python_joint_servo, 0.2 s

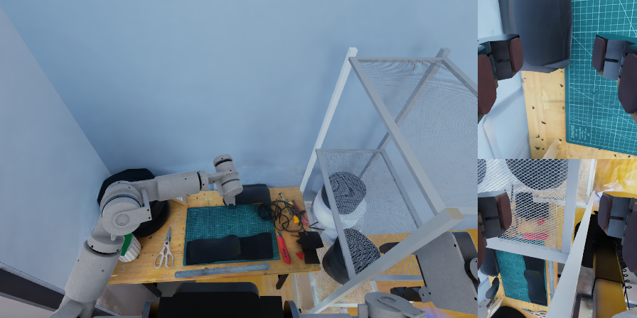R joints 125 64 78 95 -28 100 79, 172 -503 416, 27 1 -96, -96 -1 -27, 101. L joints -44 115 -153 61 45 69 17, 608 -21 121, 28 -7 -96, -96 1 -28, 88. Camera -45 -36 1195, 64 -1 -77, -1 -100 1
right.servo_j([2.182, 1.115, 1.365, 1.655, -0.486, 1.738, 1.384])
right.gripper.move(0.101)
left.servo_j([-0.774, 2.009, -2.664, 1.061, 0.779, 1.210, 0.297])
left.gripper.move(0.088)

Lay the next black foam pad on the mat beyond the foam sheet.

right.servo_j([2.177, 1.117, 1.367, 1.650, -0.483, 1.737, 1.385])
left.servo_j([-0.880, 2.015, -2.666, 1.353, 0.916, 1.020, 0.032])
